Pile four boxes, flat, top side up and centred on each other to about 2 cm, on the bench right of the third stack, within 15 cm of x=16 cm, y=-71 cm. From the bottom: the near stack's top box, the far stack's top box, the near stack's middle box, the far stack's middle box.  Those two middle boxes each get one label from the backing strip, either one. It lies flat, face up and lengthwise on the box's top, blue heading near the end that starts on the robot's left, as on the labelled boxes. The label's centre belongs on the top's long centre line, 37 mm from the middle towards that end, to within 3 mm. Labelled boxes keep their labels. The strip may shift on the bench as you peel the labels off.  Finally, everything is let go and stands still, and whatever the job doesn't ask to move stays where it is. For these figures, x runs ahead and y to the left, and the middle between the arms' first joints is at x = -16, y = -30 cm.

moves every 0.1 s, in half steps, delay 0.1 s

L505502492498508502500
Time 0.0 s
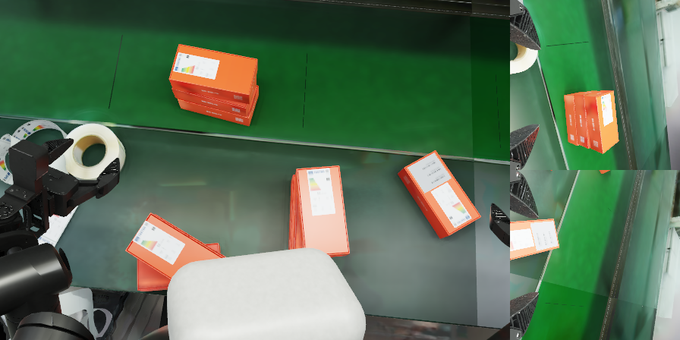C573 R619718305482559578597496525093e570712209 L423718328531558575592501462092e416709209

L513502483497516506500
L523506464493532515500
L534508449492546521500
L537512439488556525500
L542514432486562527500
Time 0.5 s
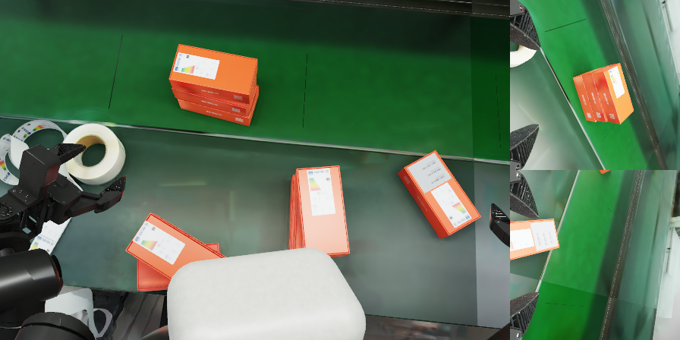C573 R619718305482559578597496525093e570712209 L431720318545567559574509433092e403701206

L540514430488562529500
L542516428488562527500
L544516428486564527500
L544514430486564527500
L546512430486564527500
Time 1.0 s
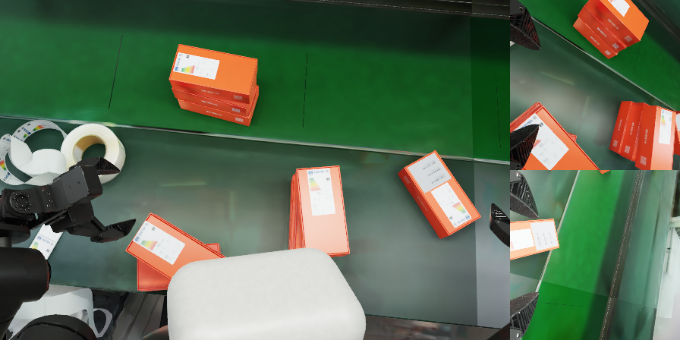C573 R619718305482559578597496525093e570712209 L442723300550584522523512403092e382685213

L546512428486564527500
L543518434490564527500
L537526441492564527500
L526542456494558525500
L514556471500554522500
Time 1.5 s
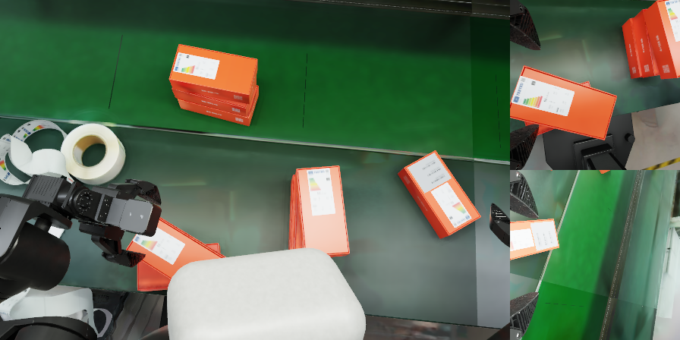C573 R619718305482559578597496525093e570712209 L453729285533594491466503406092e370670233

L503552484501538516500
L499542488499524510500
L499522494498510504500
L504506496
hold
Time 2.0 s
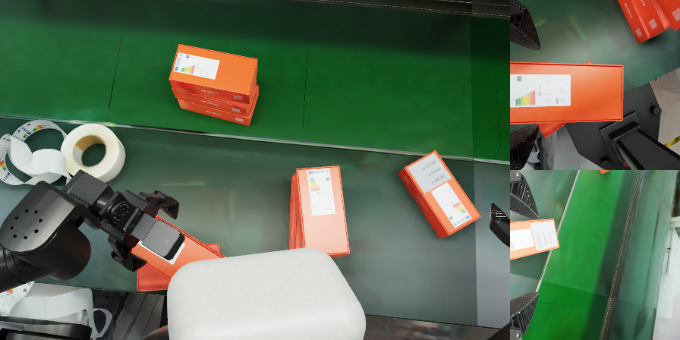C573 R619718305482559578597496525093e570712209 L453737283522596486448500414092e370668243

hold
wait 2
L503510490
L504522480500498502500
R484500501500496500500e516492471 L508530477
R470498503500494500500e517490460 L512532481
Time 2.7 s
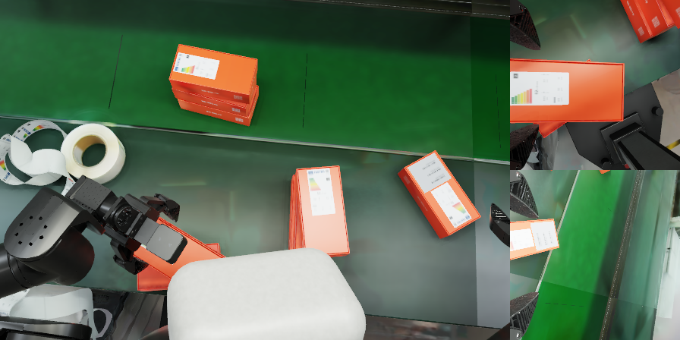C573 R619718306482559579597497525093e569712209 L454739282522597487449500414092e371669242

R436500497498484500500 L509526489
R404498502498478500500 L505520494
R378498506500474500500 L504518496
R364496508500470502500e504488455 L506520496
R360496506498468502500e522484454 L504514496500500498476
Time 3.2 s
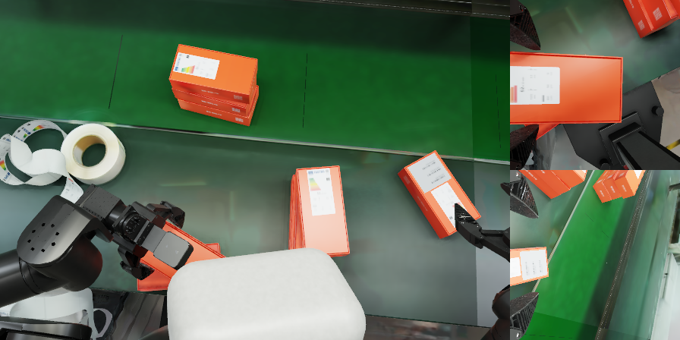C573 R593716308466558574590498543093e569711201 L455746280522597487449500414092e372673241

R364500502498468498500 L504506496500500498476
R360496506500468500500 L498502498500500500481
R362496506498468502500e524492498 L498500500500500500484
R362494506498468502500e535492507 L498486500500500500483
R362496504500468500500 L498470500500500502483
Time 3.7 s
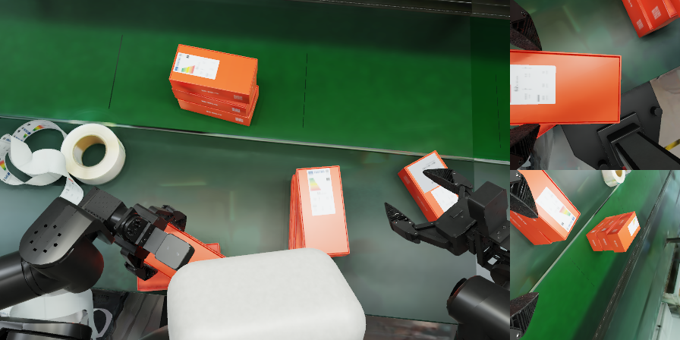C573 R559716309447559561575499566093e574709199 L456746279523596487450500414086e373674242

R358492506502468502500 L509434513502498500490
R360490506500468502500 L520404528
R362490508500468500500 L546404564504492498490
R360488508502468500500 L566418591504486498490
R360492508502468502500 L587448607504486496490e583528631
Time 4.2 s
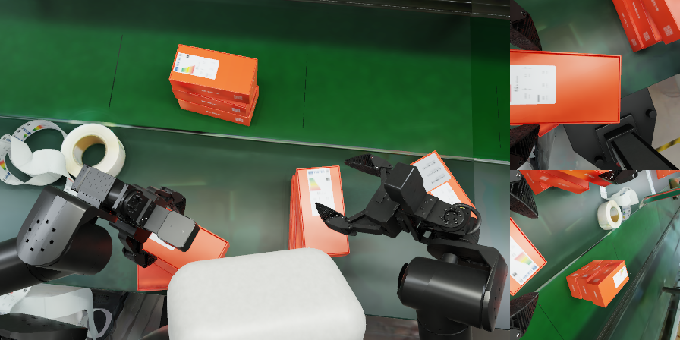C573 R523714310432558544554500584093e577710212 L462727289522597487456498410086e380678253

R362492508500468502500 L590474611504486498490e580494634
R374492507500470500500 L577488606504486500490
R386490508502474500500 L572494594502486500490
R420494505500482502500 L550496566500490500490
R450496502500488502500 L532496543502494500490e528476542
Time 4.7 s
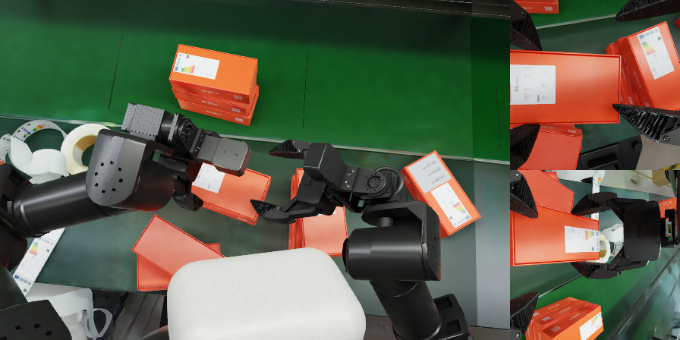C573 R494713312423557527533500594093e573710229 L480724313524597491468500405086e398680277

R478498502 L516496519e508478523
R492498501e507496511 L503494508
Re509496507 L502496502
L502496502
L502496502
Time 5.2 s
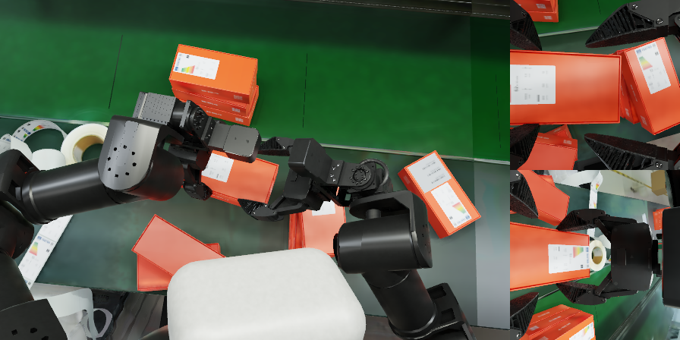C573 R491713312422557525531500595093e572710232 L481724315524597492470500405086e400678281

L502496502
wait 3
R492510505
R485520509
R485530507
R488534503 Le489474511
R492528499 Le487468513
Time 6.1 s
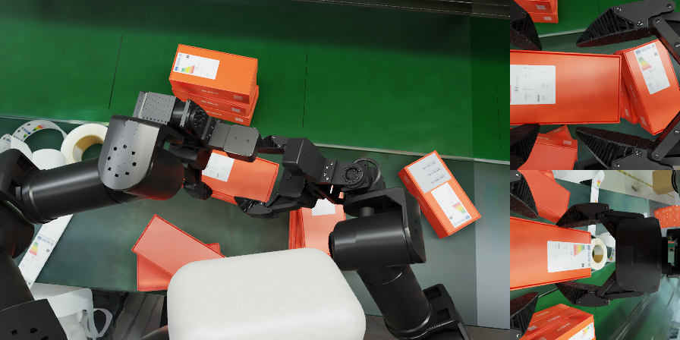C573 R489717314422557526531499595093e571710232 L483724315525596491469500405086e400677281

R494520499e510498495 L492500505
R494520499e512498497 L498504498
R500522502 L500504496
R498514500500502498477 Le489466511
R500508498500502498477 Le487462513
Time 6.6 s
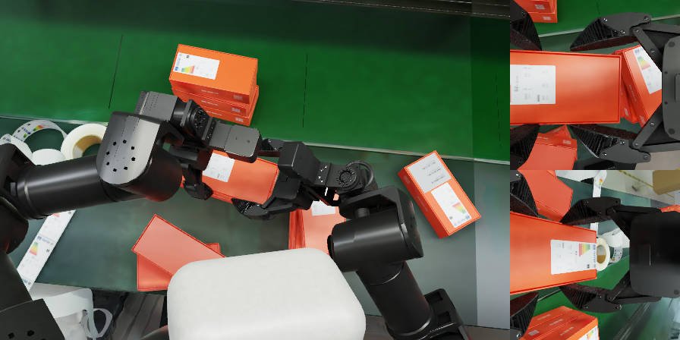C573 R488722314422557526531500595089e572710230 L482724315525596491469500405086e399674283

R500502498500500500481 L494496504
R502504498498500500484
R502506498498500500484 L498502500500500500514
R502506498498500500484 L498502500500500500506
R502504498 L498502500500500500505
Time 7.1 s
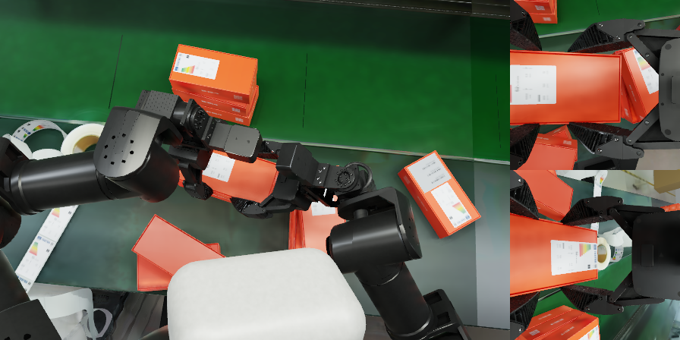C573 R488723314423558526532500595086e572710230 L482723316525597493469501405089e398671284

R498496500e510496505
R498496502e510496505 L496488498
R500496502 L494472501
R514496495 L486458521e487456513
R527496490500504500490 L481452538500498500500e485446513
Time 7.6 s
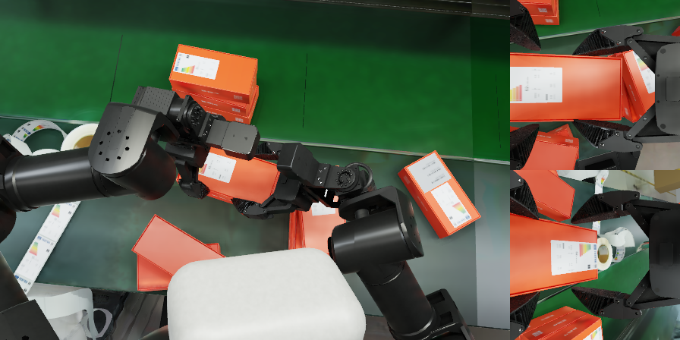C573 R489722313422557525531500595086e575710227 L481719316525596491468499405092e397667285

R568502476500510500490 L475474584504494500500
R597502464500514500490 L477506608504494500500
R623506455498518500490 L474522625502492500500
R630502451500518500490 L477522630502494498500
R636506450498520498490 L477522634504492498500
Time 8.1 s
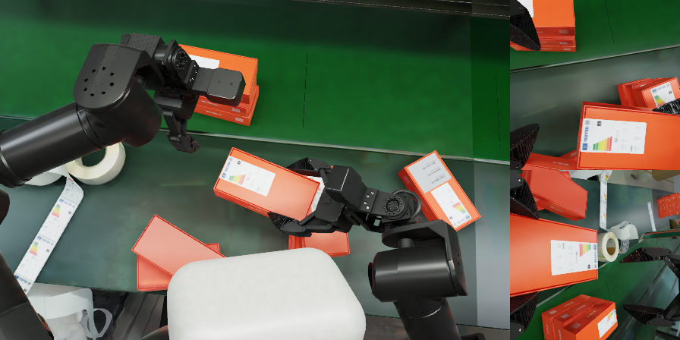C573 R510721306425557534540499592086e581708210 L475718340525597495471502404092e399662288

R636506450498522498490 L477522634504492498500
R636506450498522500490 L479524630502494498500
R636506448498520500490 L477528628502492498500
R638504450498522500490 L483550604502492500500
R638504452498522500490 L489570579502492500500
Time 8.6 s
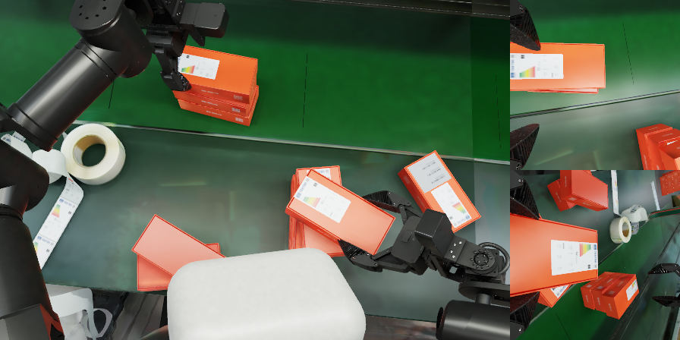C573 R547721291432557546556499583086e580699181 L468726376527596500477507403092e414661296

R639506454498522500490 L495564539
R639506454500522500490 L499544512
R629526457500520500490 L502522502
R621548462500520502490e506474471 L504512498
R590580472498516504490e510480481 L504504500
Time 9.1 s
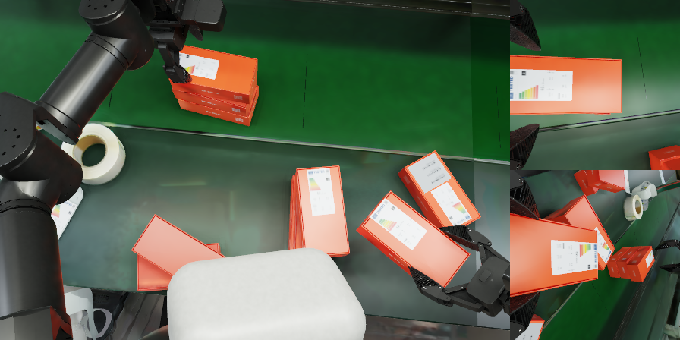C573 R580727280441557557568499573086e574695171 L467736381526596501479506402092e423662299

R564604478498510502490 L506502499
R529614491500506504490 L506502499
R512618503500504504490 L506502499
R501612508e516512525
R499606510e522512526
